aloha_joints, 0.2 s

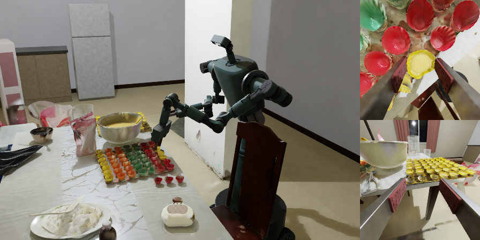R joints 103 -69 28 116 -76 -79 -95, 332 -341 95, 95 -24 -21, -24 -97 1, 48. L joints -146 -126 117 -69 8 99 4, 516 41 52, 16 -23 -96, -69 -72 6, 39. Camera 976 1677 827, -32 -88 -34, -94 34 0
[-2.548, -2.208, 2.035, -1.196, 0.136, 1.728, 0.076, 0.45, 1.803, -1.196, 0.483, 2.020, -1.320, -1.379, -1.662, 0.55]

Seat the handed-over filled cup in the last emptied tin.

[-2.539, -2.205, 2.036, -1.178, 0.140, 1.706, 0.073, 0.41, 1.803, -1.196, 0.483, 2.020, -1.320, -1.379, -1.662, 0.55]
